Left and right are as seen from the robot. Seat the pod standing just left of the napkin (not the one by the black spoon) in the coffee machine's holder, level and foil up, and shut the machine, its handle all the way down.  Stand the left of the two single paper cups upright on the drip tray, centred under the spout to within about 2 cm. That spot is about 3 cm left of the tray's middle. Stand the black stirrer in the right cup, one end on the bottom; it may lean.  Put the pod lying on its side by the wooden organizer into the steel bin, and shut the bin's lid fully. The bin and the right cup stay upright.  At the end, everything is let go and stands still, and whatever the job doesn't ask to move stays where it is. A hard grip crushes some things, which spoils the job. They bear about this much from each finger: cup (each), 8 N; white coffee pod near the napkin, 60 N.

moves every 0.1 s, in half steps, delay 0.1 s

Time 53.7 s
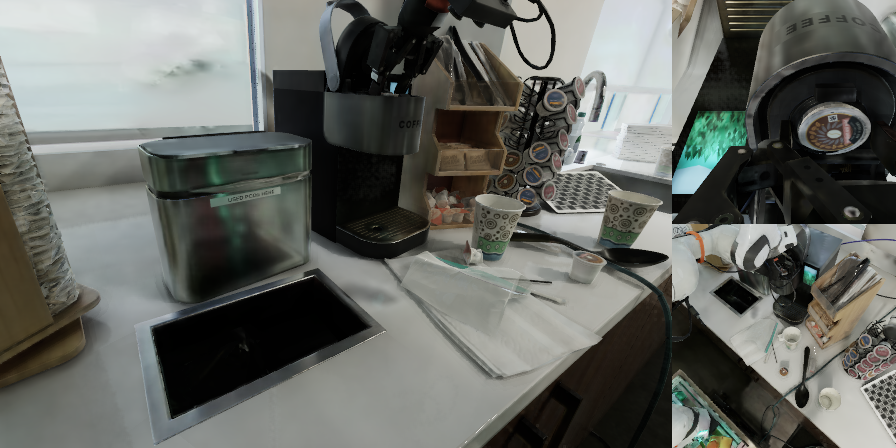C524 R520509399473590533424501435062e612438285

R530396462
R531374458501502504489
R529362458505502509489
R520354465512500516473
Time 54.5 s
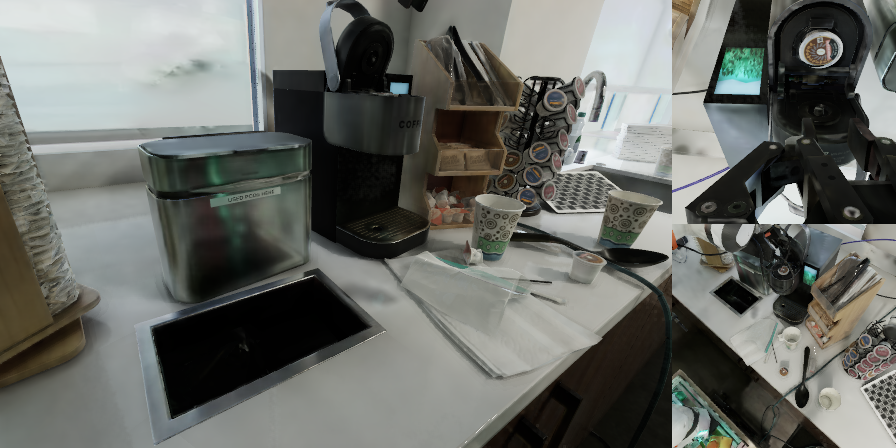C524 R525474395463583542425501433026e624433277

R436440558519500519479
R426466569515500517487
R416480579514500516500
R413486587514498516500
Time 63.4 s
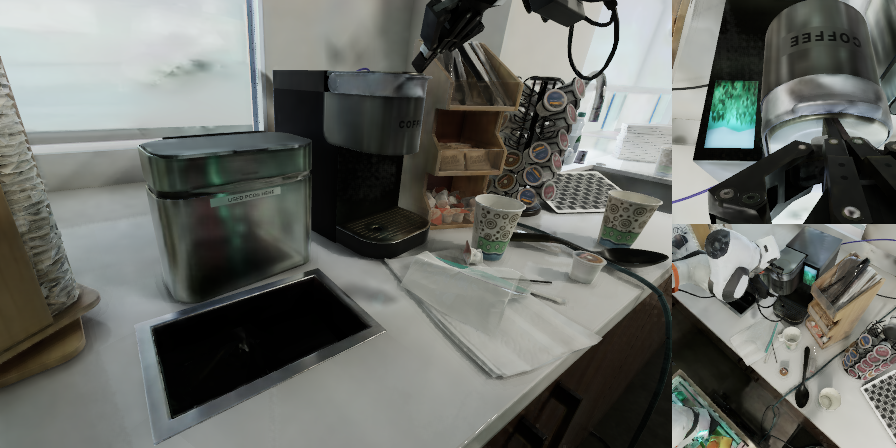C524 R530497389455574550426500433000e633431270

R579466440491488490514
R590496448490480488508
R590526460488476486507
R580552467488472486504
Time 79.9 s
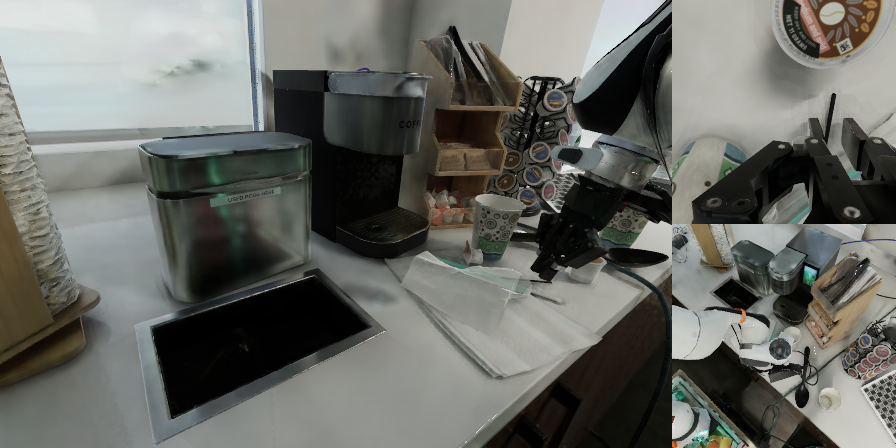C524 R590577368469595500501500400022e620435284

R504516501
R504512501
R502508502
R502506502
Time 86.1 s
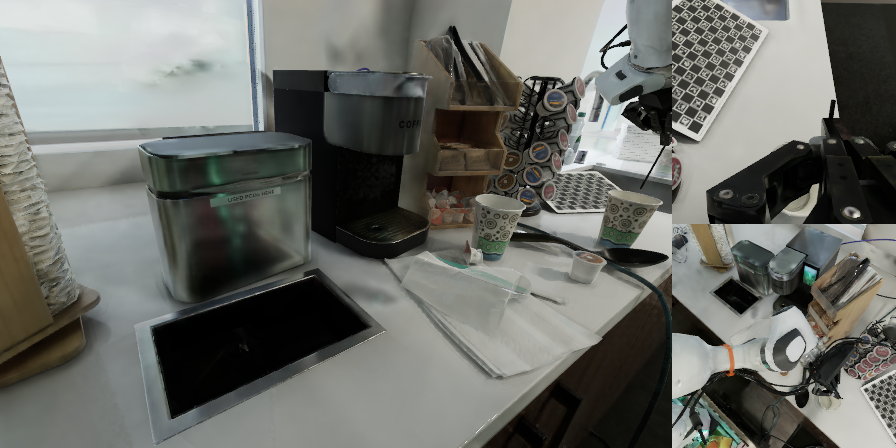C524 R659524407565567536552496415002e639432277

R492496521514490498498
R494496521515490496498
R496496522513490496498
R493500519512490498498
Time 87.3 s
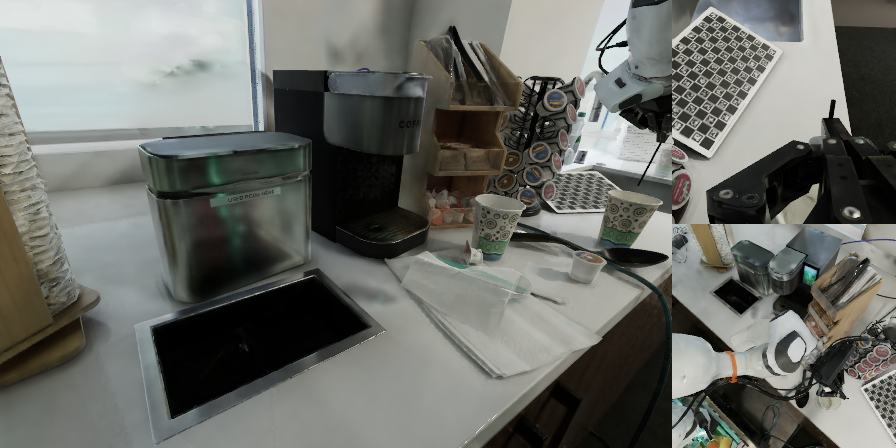C524 R661523411566561544556499417002e639432278

R499498496
R499496496
R499496496
R498496498
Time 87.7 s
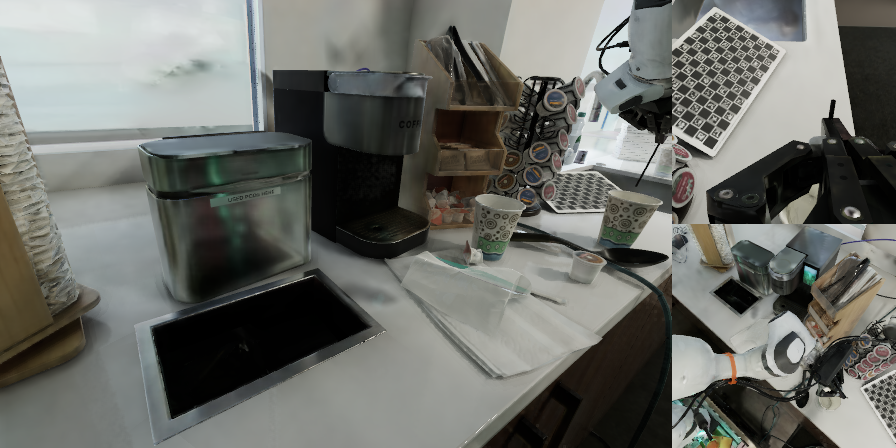C524 R660524411565561545557500418002e639432277

hold
hold
hold
hold
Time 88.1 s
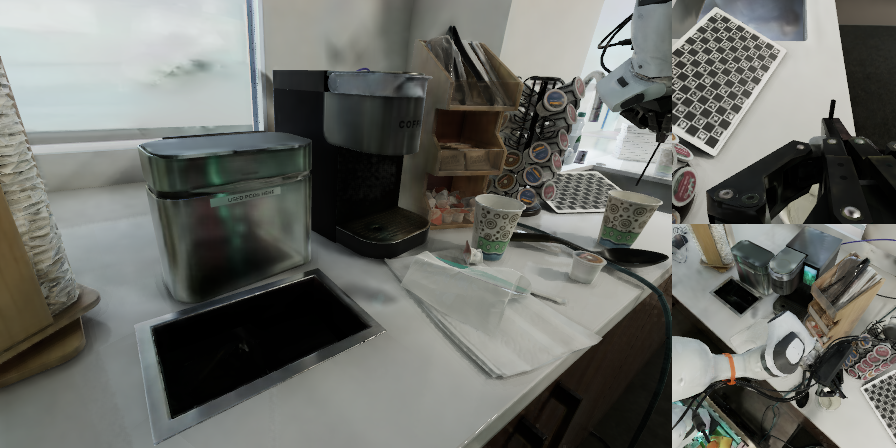C524 R660523411565562545557501418002e640432277

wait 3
R502524500
R502550500
R502578502
R499598506
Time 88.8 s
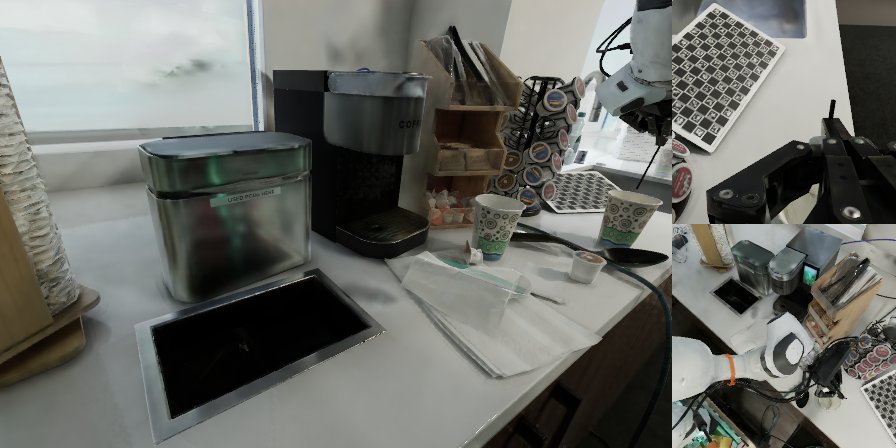C524 R660526410565562545558499418002e639432278

R501588508
R502582511
R504572513
R504564513
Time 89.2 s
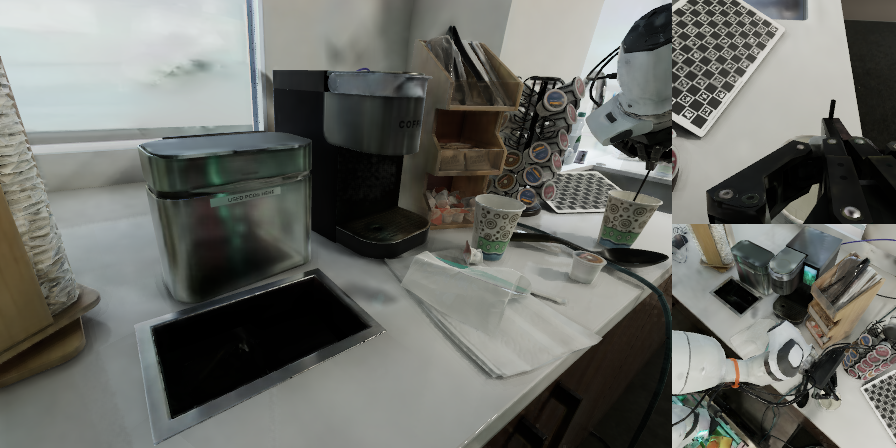C524 R660538409565562545558498418002e634434283

R506558511
R506546511
R506538511
R506534511
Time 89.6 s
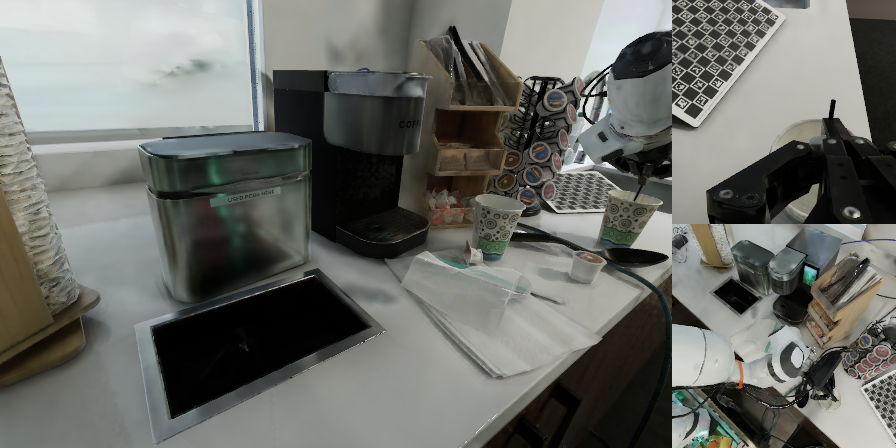C524 R659545409565562545558498418002e630435287

R506530511
R506530511
R506530511
R506530511
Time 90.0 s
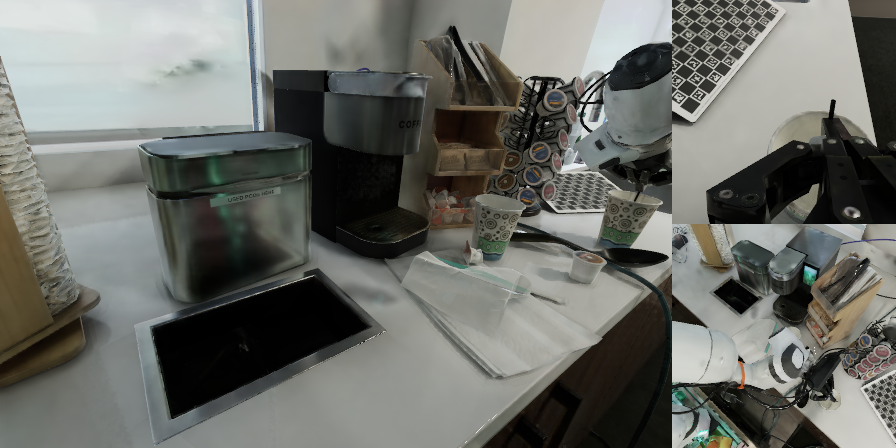C524 R659548409565562545558498418002e629436289

R506526511
R506520511
R506514513
R506510513504502503518
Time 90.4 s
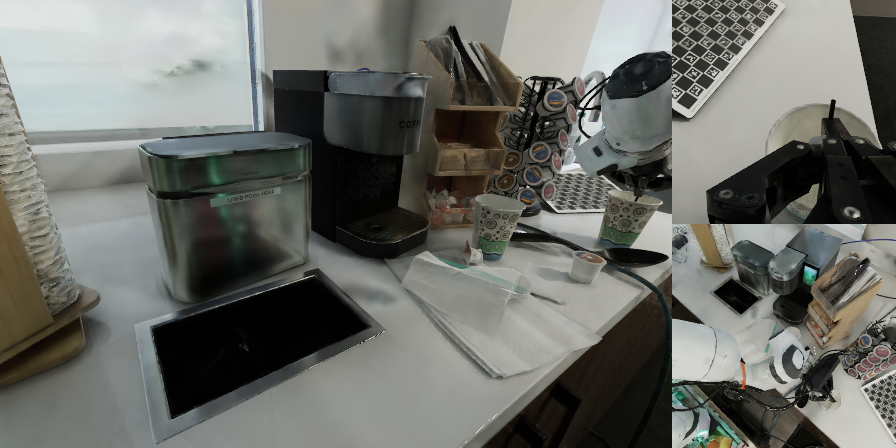C524 R659551409565562544558498418002e627437291

R506508513504502503518
R506508513502502502517
R502506511502502500508
R499504506
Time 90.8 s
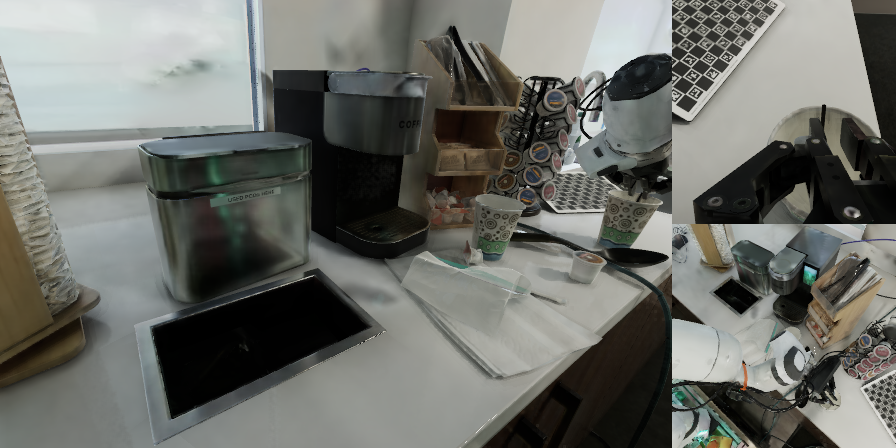C524 R661552410565562545557499418020e627437292

R495502503
hold
hold
R503498496
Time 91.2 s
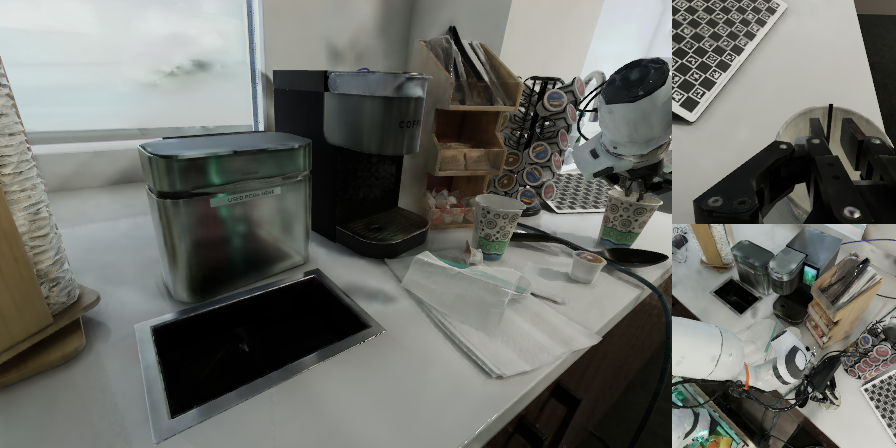C524 R660552411565561545557500418020e626438293

R503498496
R503498496
R501498496
R501498496
R501498496
R501498496
R501498496
R501498496
R501498496
R501498496
R501498496
R501498496
R501498496
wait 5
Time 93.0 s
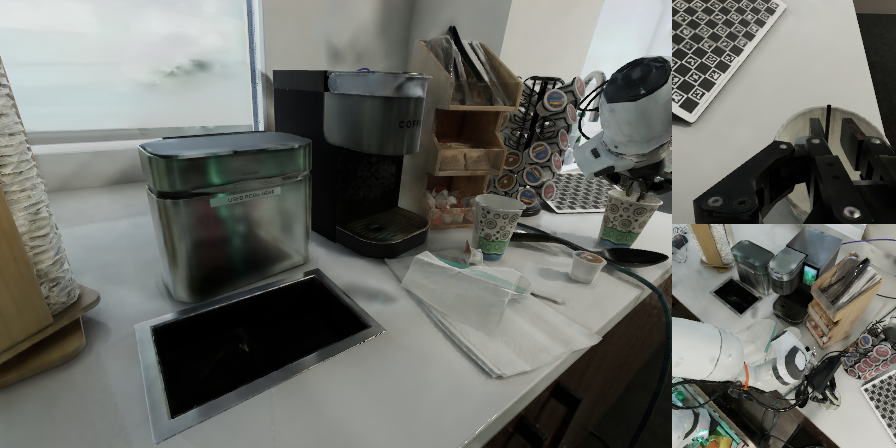C524 R660552411565562545557500418020e626438293

hold
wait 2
R498474502
R498450502
R488416496500500500508
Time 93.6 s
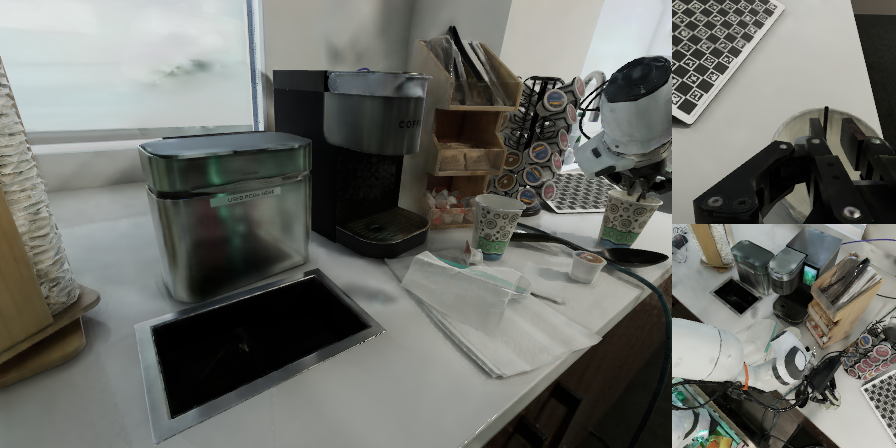C524 R661551411565561545556500417020e627437292

R480390489500500502508
R448386471500492502522
R421392453502482502514
R405434438502474500520
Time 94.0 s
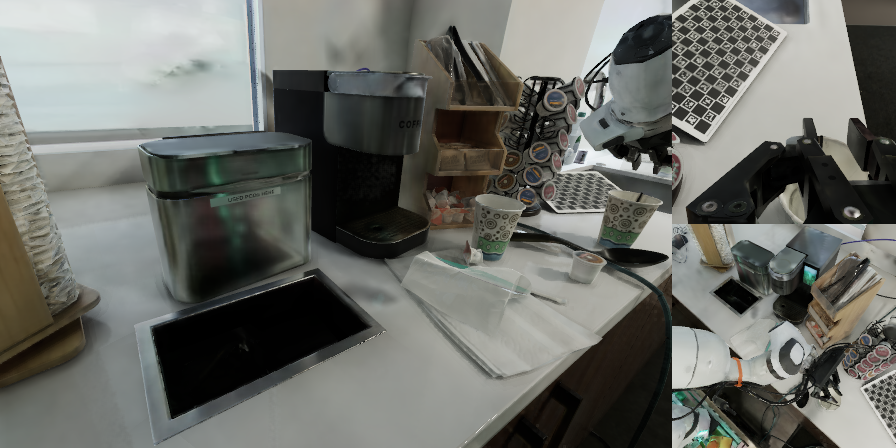C524 R658536410566560546558500418034e634434283

R402470433504468499511
R413496437505466497508
R418510442507466497509
R418514446509466497507
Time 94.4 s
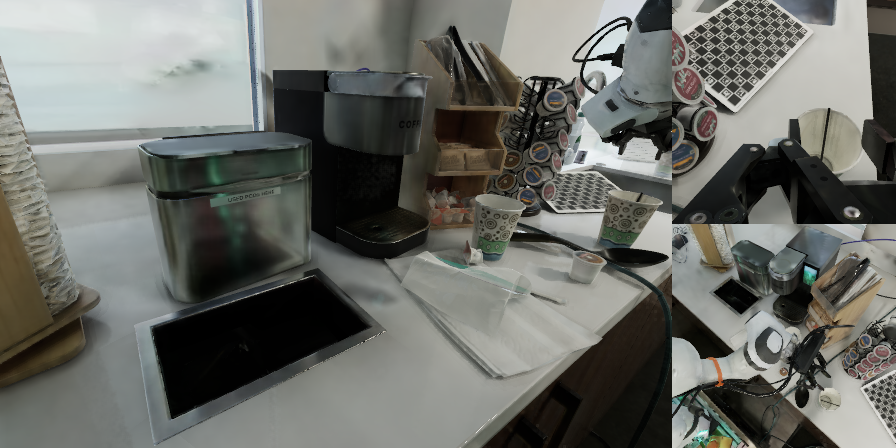C524 R644530402558558557570500428050e642431271

R419512452511466498507
R415512452510466500506
R411514451512464500507
R414514454510466502506
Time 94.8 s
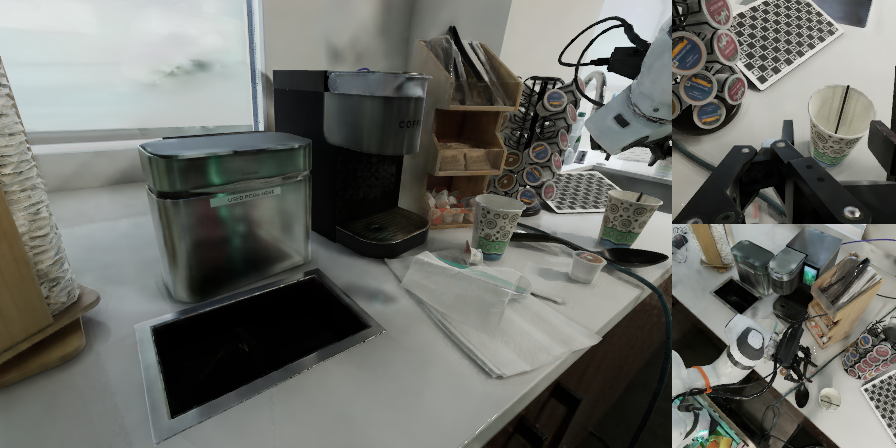C524 R633531395550554568581500441061e647431265

R410516453510464502507
R408516453508464501507
R410516455508464503506
R408518455508464503507
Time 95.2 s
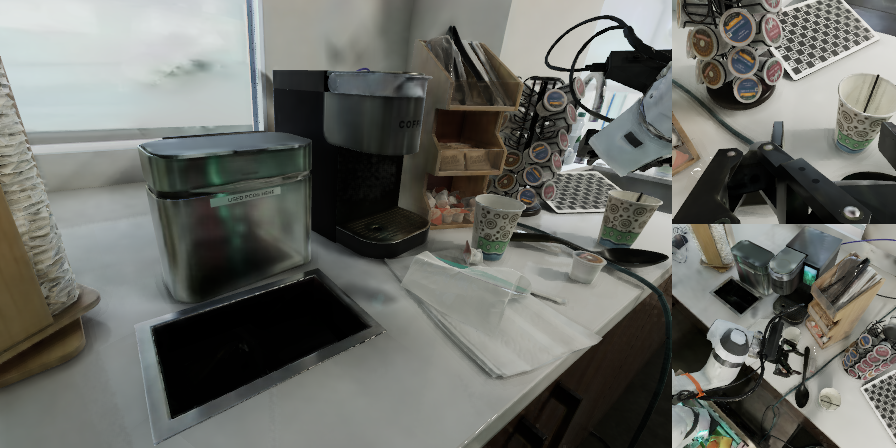C524 R621532389539549578590499456071e650432260

R407520452508464503507
R410520455506464503506
R408528456506464503509
R408532458506464503509
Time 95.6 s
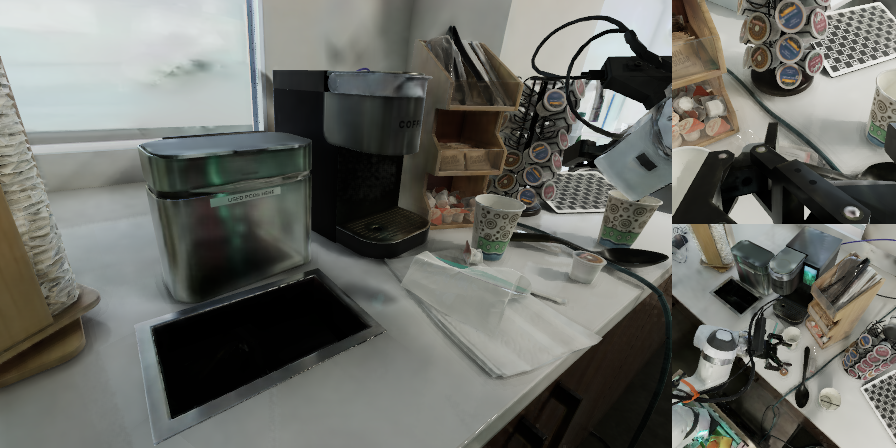C524 R609534382525544586596499472079e652432258

R409536461506464503509
R410550467506466503500
R411564475506466503500
R417570484504470503500
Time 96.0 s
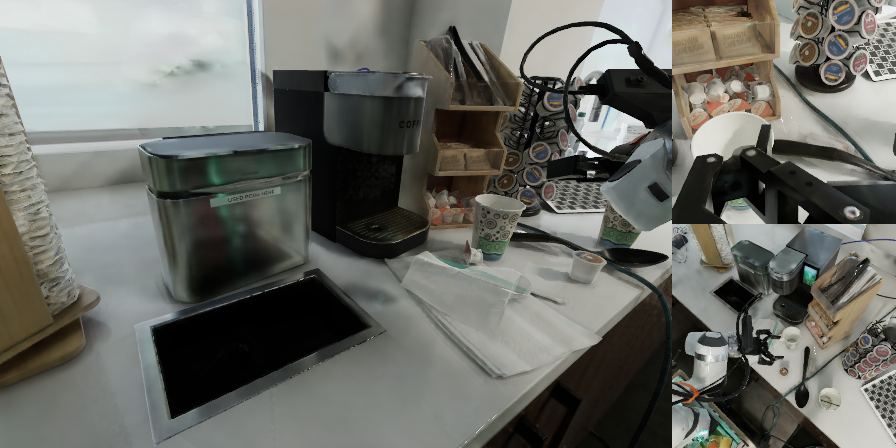C524 R596537377510539592599499489088e651432259

R428582496504476503500
R438582506504480503500
R447580514504484503500
R453574517502488500500
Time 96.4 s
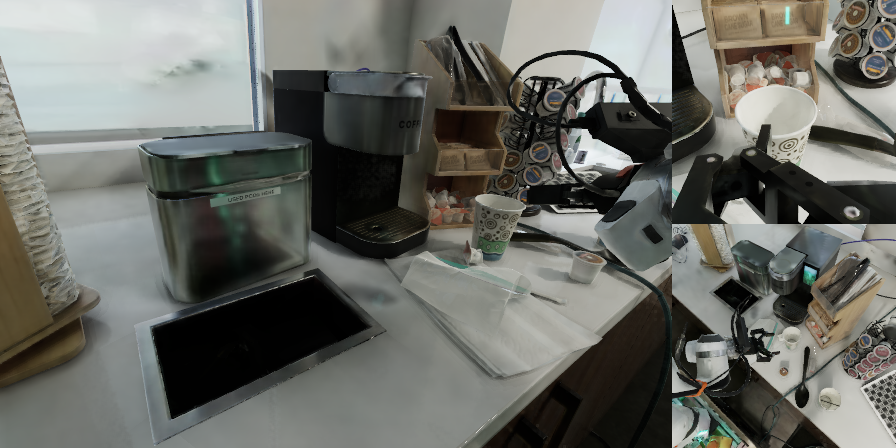C524 R588545374498535593600500503088e644431265

R463558518500492502500
R467552517500492502500
R471546516500494502500
R475542514500494502500
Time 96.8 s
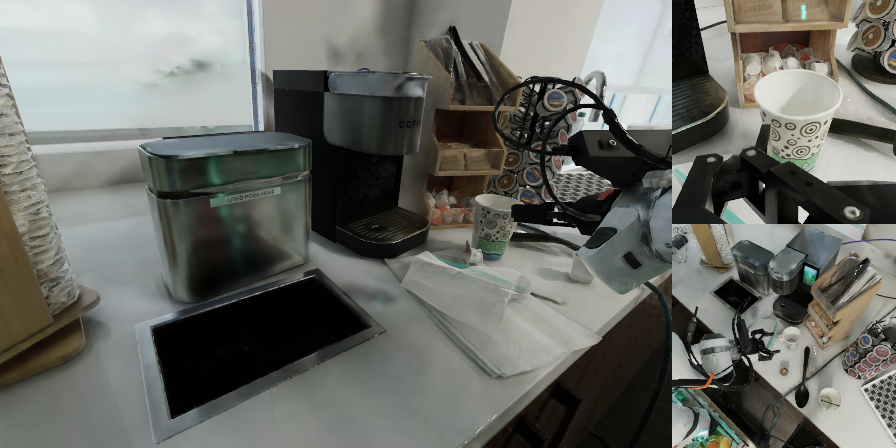C524 R583551375494534594600499507088e635431271

R476540512
R478540513500494502500
R478540511
R480540511
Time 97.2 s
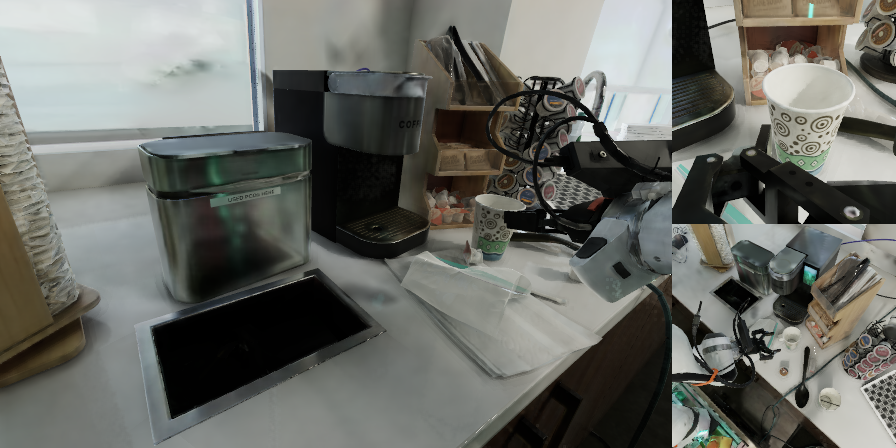C524 R581553376492533594600499509088e631432273

R482536509498496502500
R484532510
R487526508
R491524507
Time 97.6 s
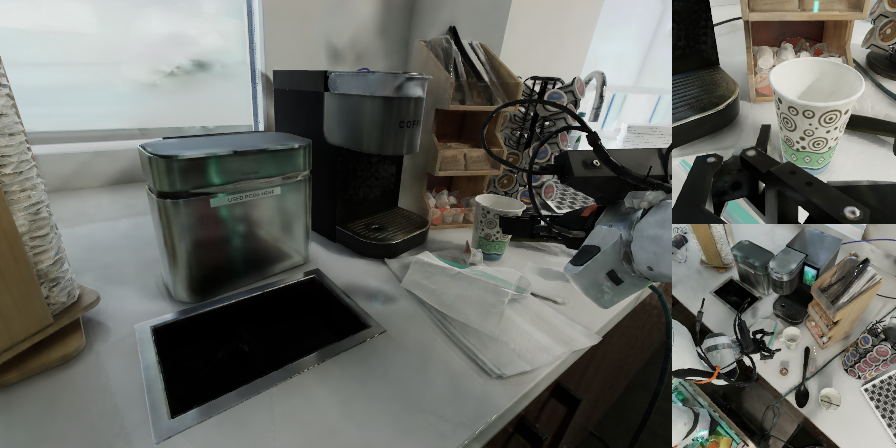C524 R580555376490532594599499511088e628432275

R491522507
R491522505
R493520505
R495516503
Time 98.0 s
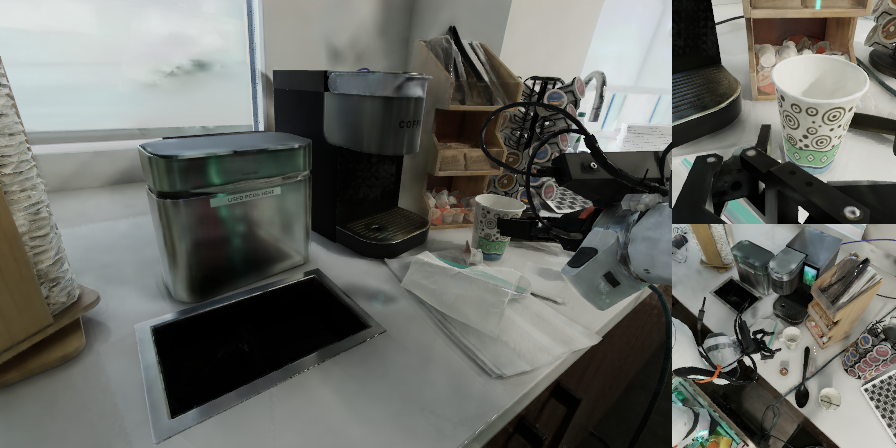C524 R580556377490532594599499511088e626432276

R497510504
hold
hold
R502496498
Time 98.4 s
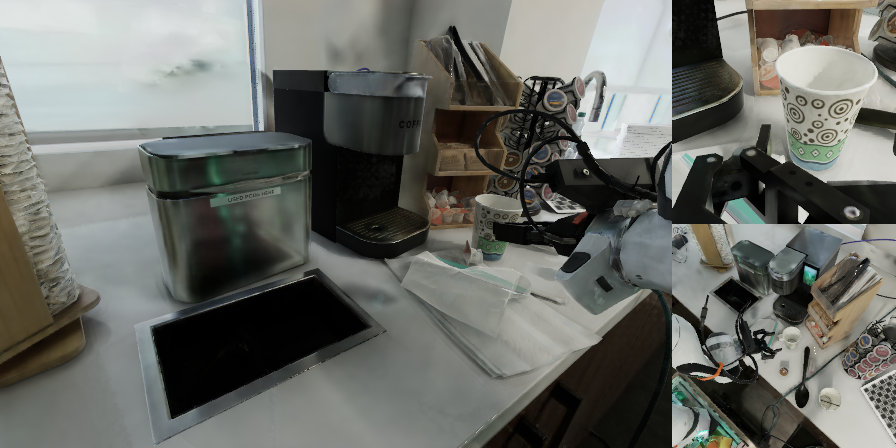C524 R579559377489533594599500511088e624433278

R502496498
R502496498
R502496498
R502496498
R502496498
R501496496
R501496496
R501498496
R503498496
R503500496
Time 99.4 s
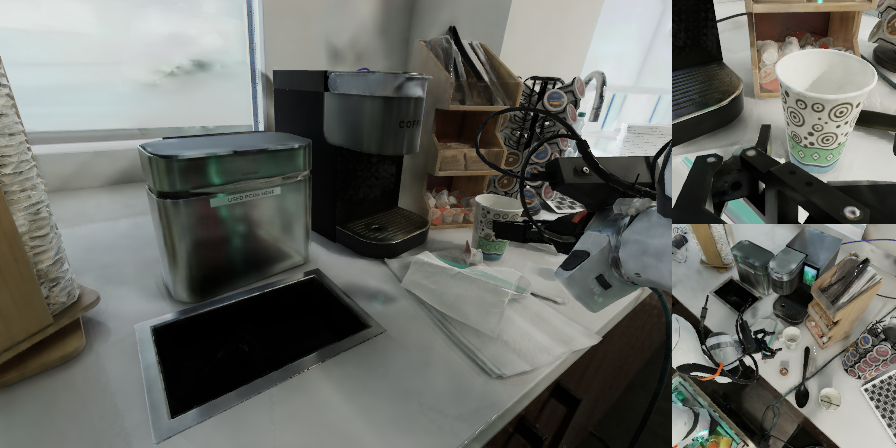C524 R579558378489533594599500511088e624433278

R503502496
R503502496
hold
hold
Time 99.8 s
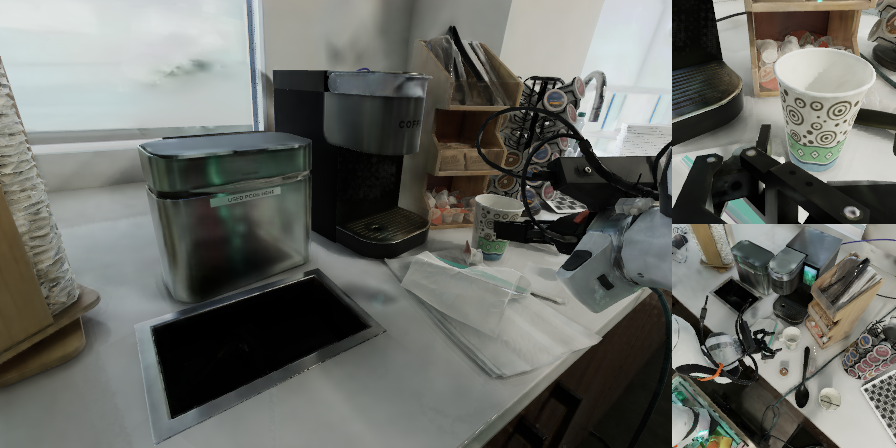C524 R579558377489533594599500511088e625433277

hold
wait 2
R499510518
R496518534
R496526548
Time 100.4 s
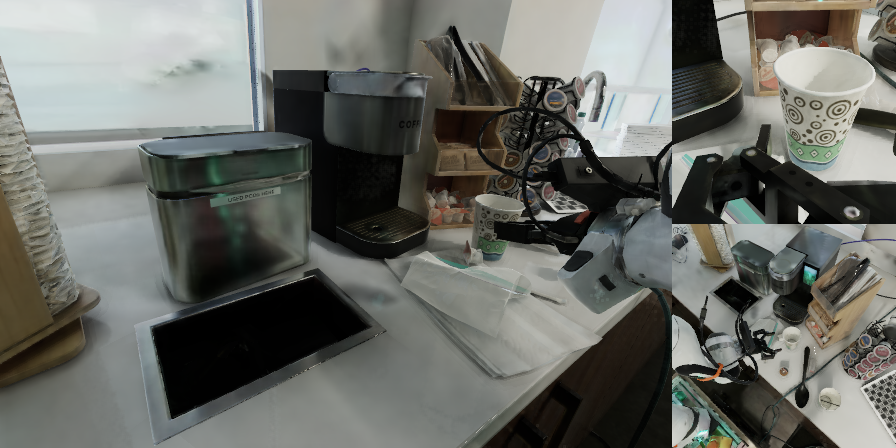C524 R579558377489533594599500512088e624433278

R492534560
R492540563
R489542565
R492538551
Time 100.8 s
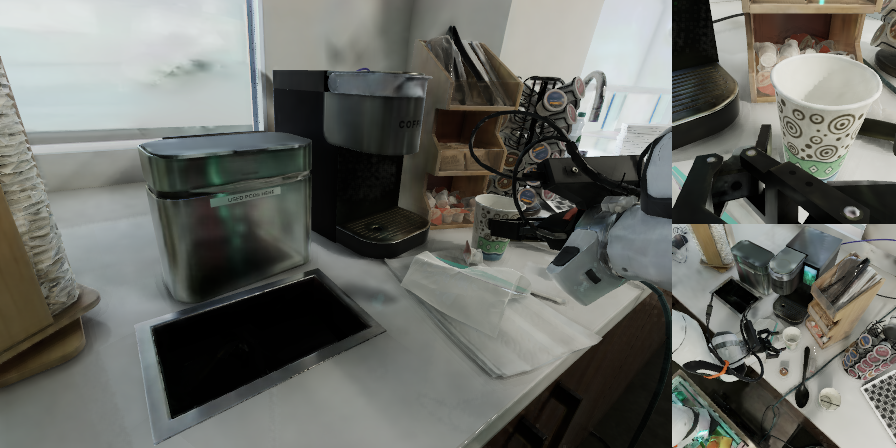C524 R579559383489532594599498512088e621434280

R490536547
R491532543
R491530541
R494528534
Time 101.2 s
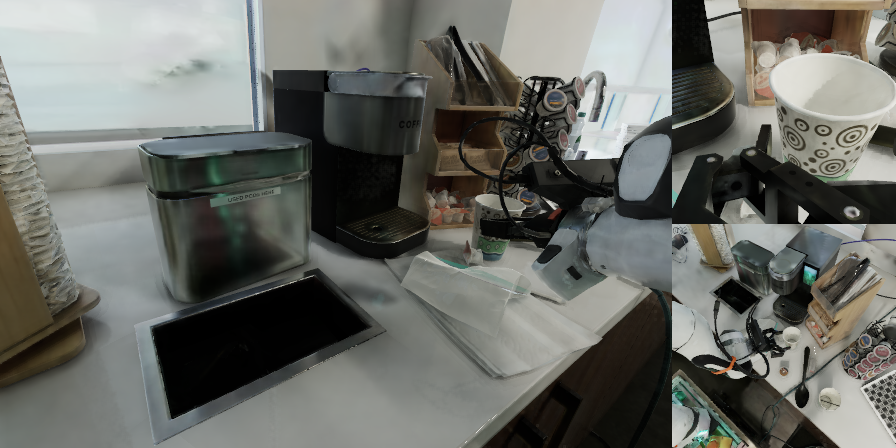C524 R578561388489532594599498512088e617436284

R495528532
R495528530
R493528529
R493528531
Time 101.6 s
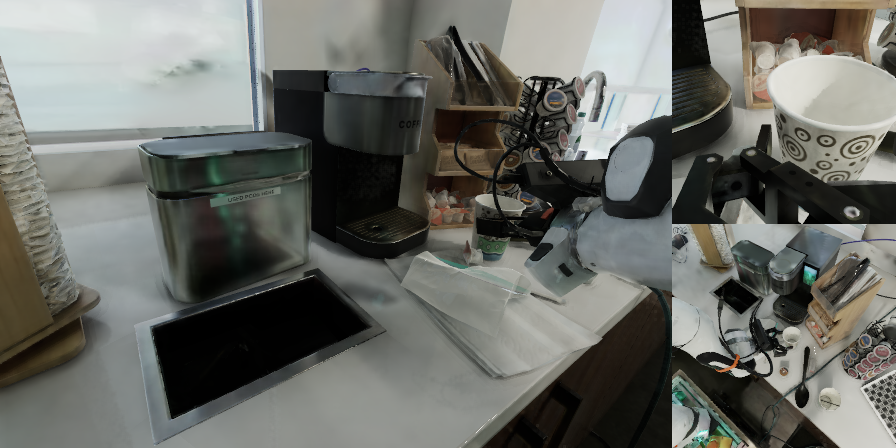C524 R578562392489532594599498512088e614437286

R493528529
R494526523
R495524517
R496522513
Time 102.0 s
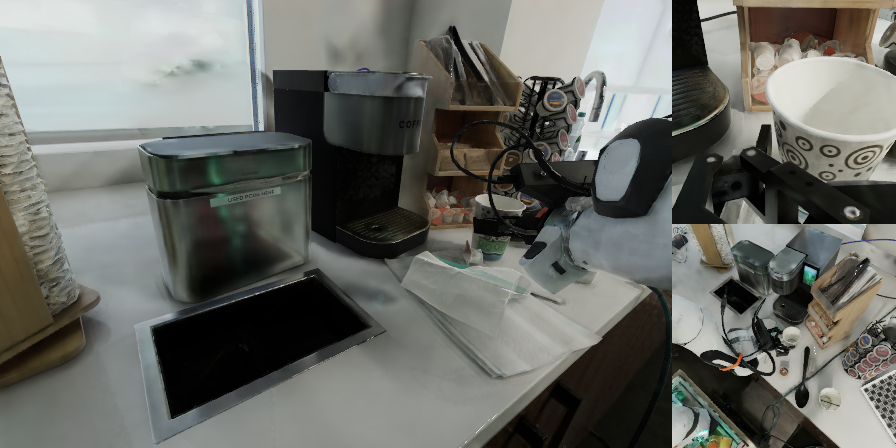C524 R578563394489532594599498512088e613438287

R494520511
R494520511
R494518509
R495514507
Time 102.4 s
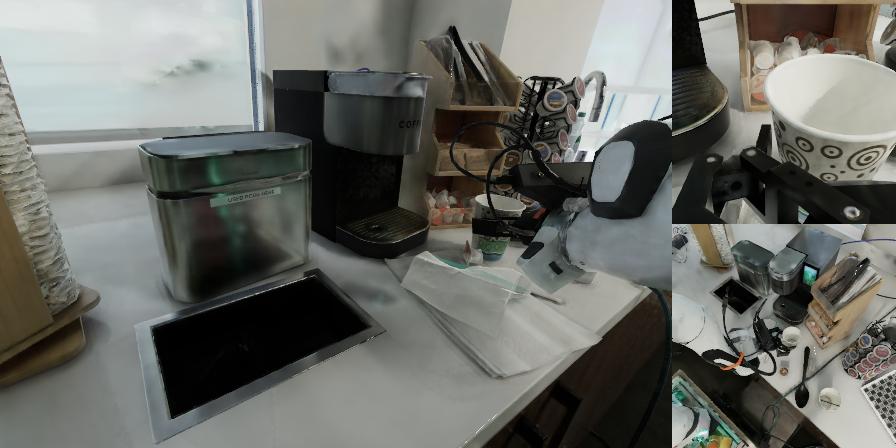C524 R578564395490533594599499512088e612439288

R495510503
R496504499
hold
R500496498
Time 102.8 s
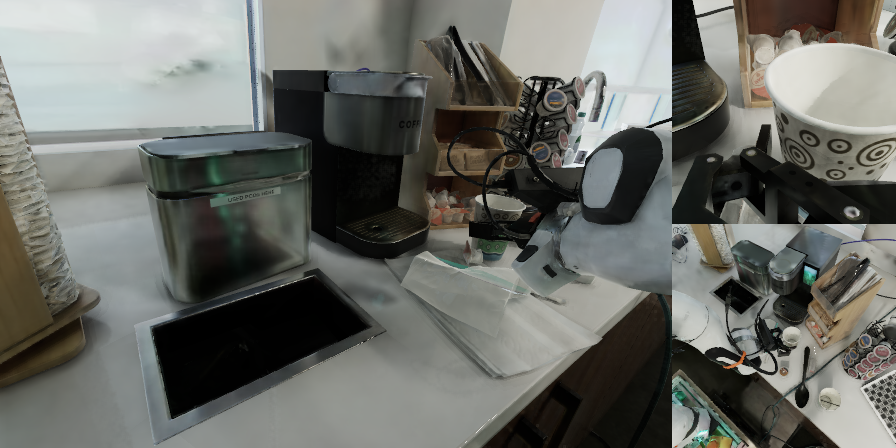C524 R577567396489533594599500511088e610440290

R500494498
R502494498
R500494498
R500494498
R500494498
R500494498
R500494498
R502496498
R503496496
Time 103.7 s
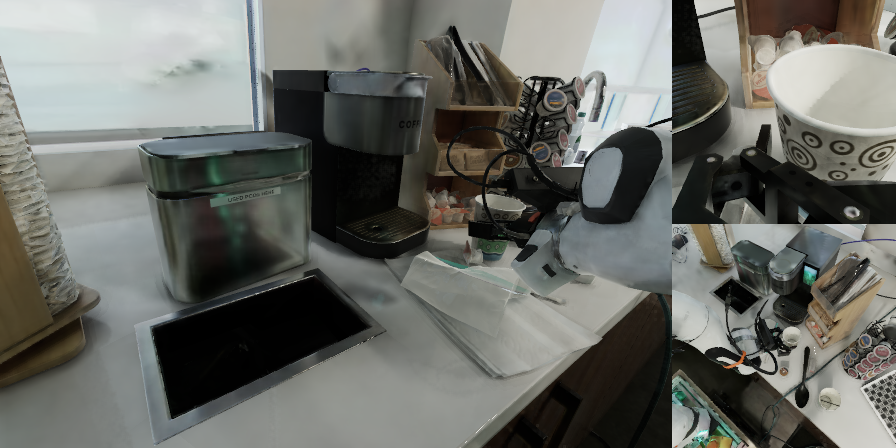C524 R577566396489533594599500511088e610440290

R503498496
R503500496
R503500496
R503500496
hold
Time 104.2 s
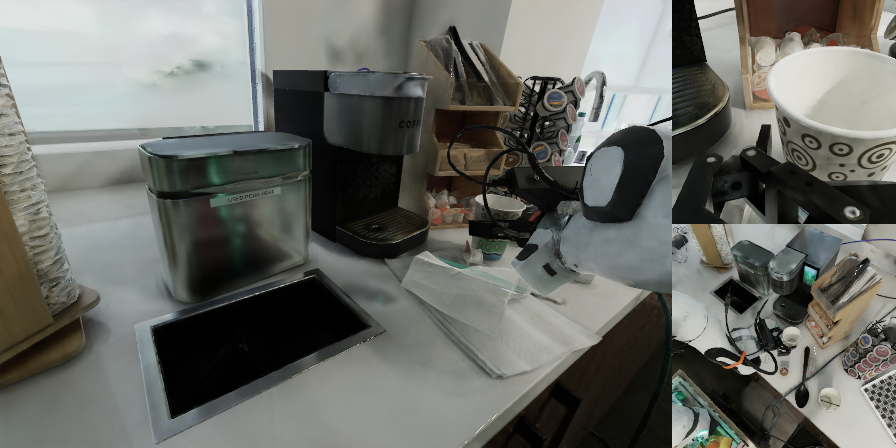C524 R577566396489533594599500511088e610440290

hold
hold
hold
hold
R500500502502500500489
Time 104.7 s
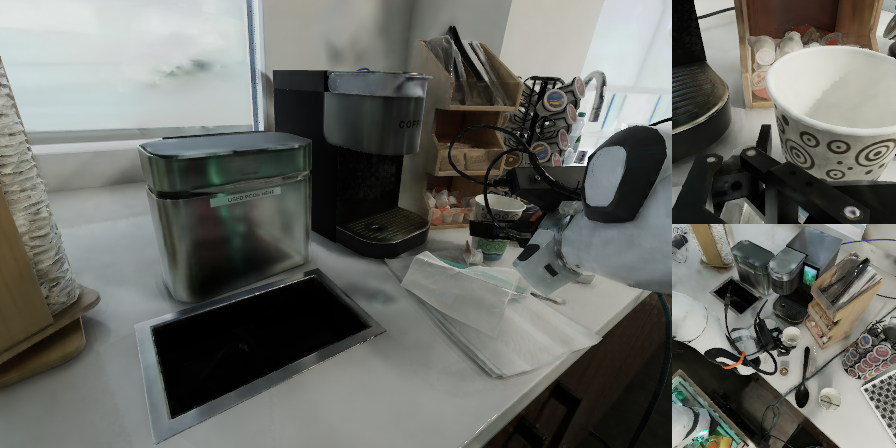C524 R577566395489533594599500511088e611440289

R500500502502500500489
R500500502502500500491
hold
hold
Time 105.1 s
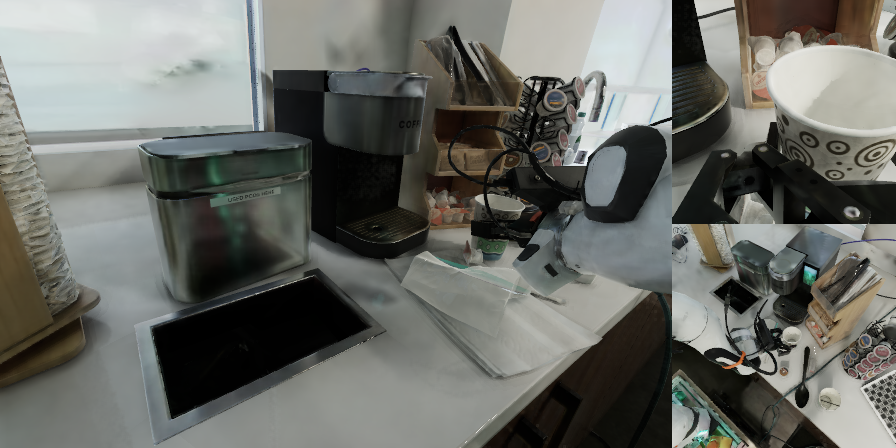C524 R577566395489533594599500511077e611440289

hold
hold
hold
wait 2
R500478500
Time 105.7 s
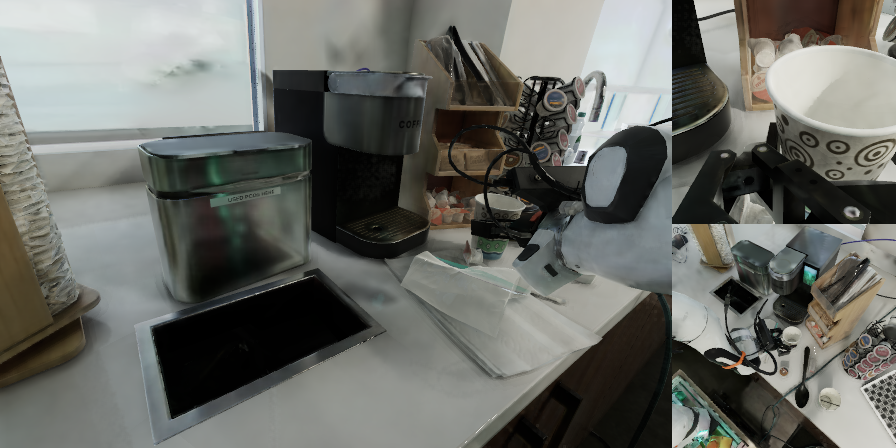C524 R577565395489533594599500511077e611440289

R500452500
R494420499
R492396497
R470404483
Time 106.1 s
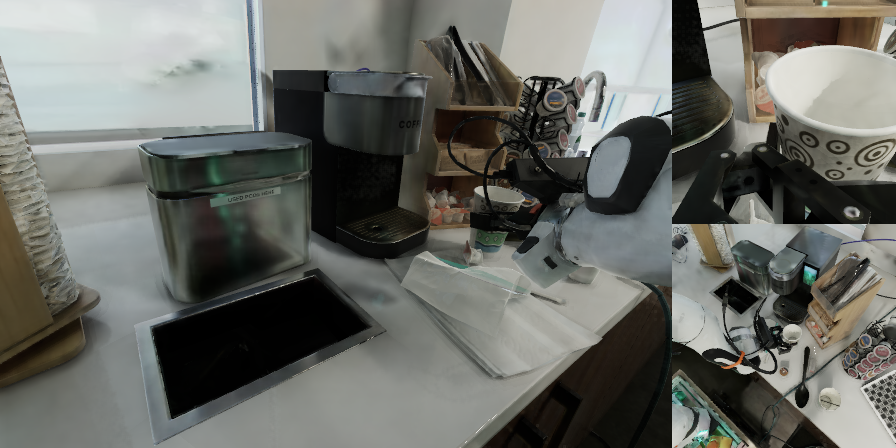C524 R576560397488530595599499512077e613438287

R452422474496500501500
R450450470
R433480465496498499500
R423498463496498499500
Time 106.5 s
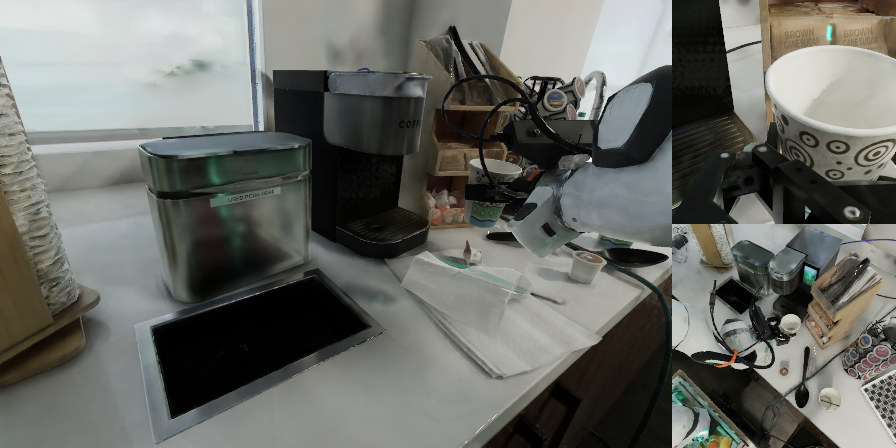C524 R570548395487529595599500513077e620435281

R424506467
R421506475498498500500
R426506484
R431508489500500500500
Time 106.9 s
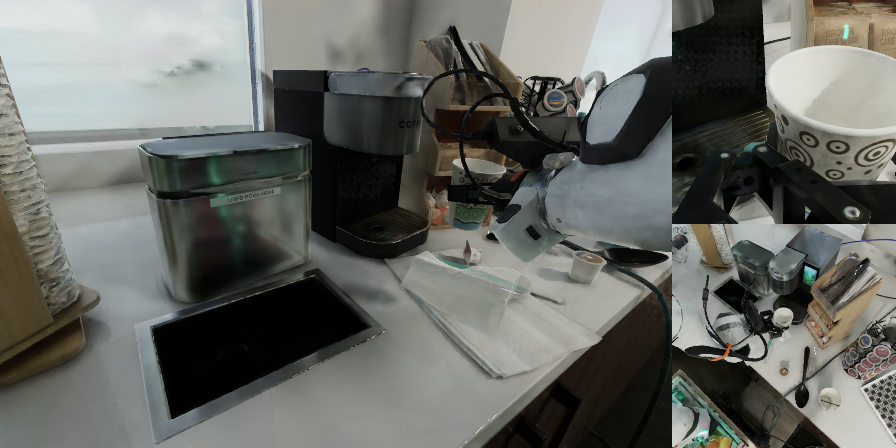C524 R559547390484529594599500516077e619435280

R438510494
R454510496
R460510499500502498500
R466510498
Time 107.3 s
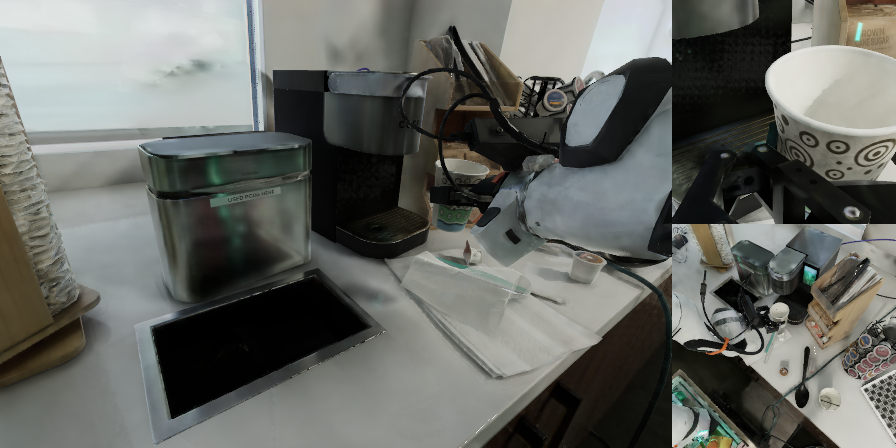C524 R552547388483528594598501518077e616436280

R468508499
R468508497
R468508497
R468508497
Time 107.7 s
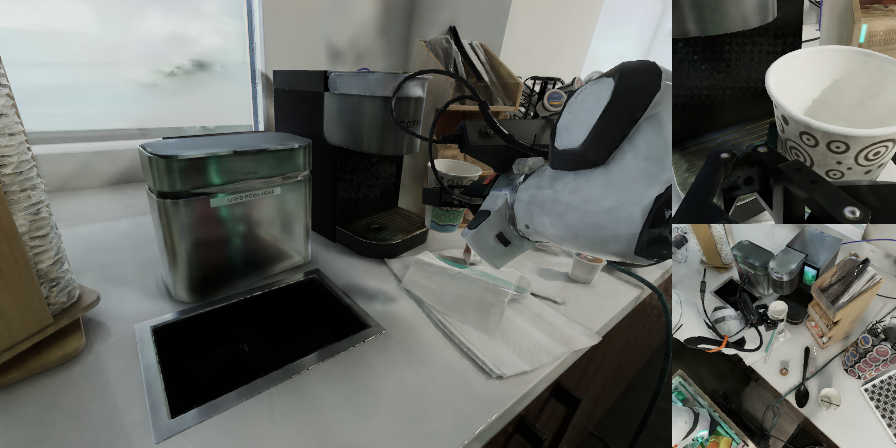C524 R548547387482528594598500518077e614436281

R470508497500502500500
R476508500
R482510501
R486508502
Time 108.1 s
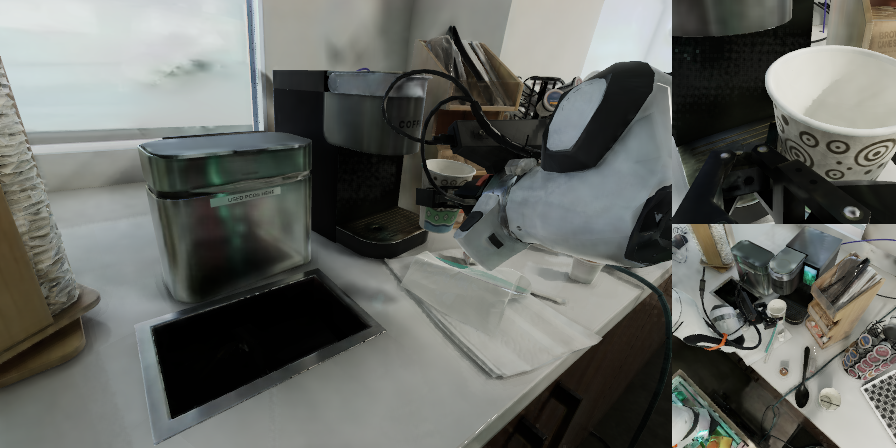C524 R546547386482527595598500519077e613436281

R486508502
R486506502
R488508502
R490508500
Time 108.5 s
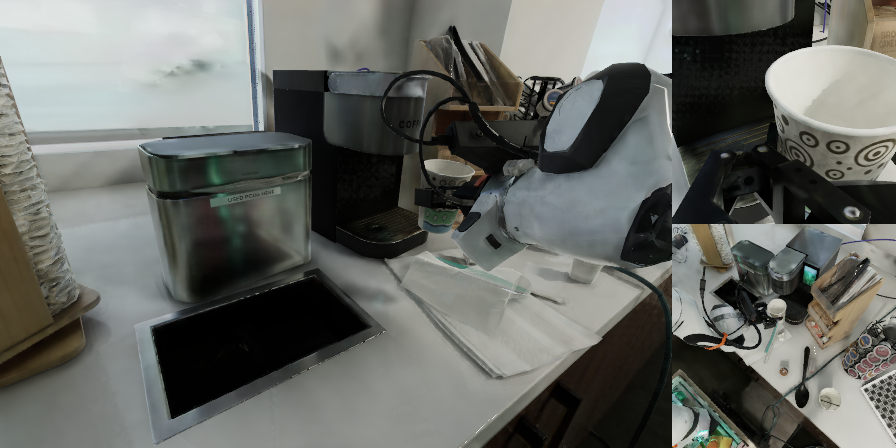C524 R545548387482527595598500519077e612437281

R494506501
R498504502
R501500504
R504498503
